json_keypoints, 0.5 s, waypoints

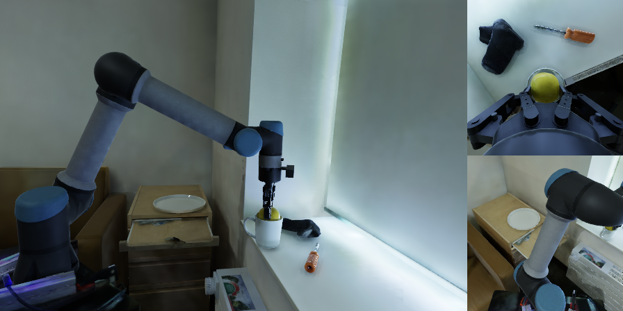R 536 -372 187, 0 0 -100, -91 -42 0, 58. Camera -284 -845 508, 79 60 -14, 61 -79 2
{"arm": {"points": [535.8, -371.8, 307.4, 571.0, -355.5, 187.4, 500.5, -388.2, 187.4]}}

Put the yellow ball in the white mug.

{"arm": {"points": [536.0, -373.5, 302.1, 553.3, -366.0, 182.1, 518.8, -382.0, 182.1]}}
